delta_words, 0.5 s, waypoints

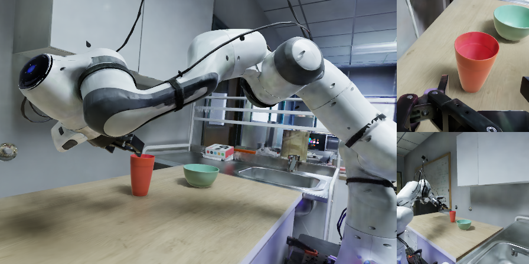R -202 112 672, 23 50 84, 97 0 -26, 88. Camera 269, 0 5 100, 100 -9 0

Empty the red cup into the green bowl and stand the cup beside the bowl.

R right 25 down 71 away 97 tipaway 0
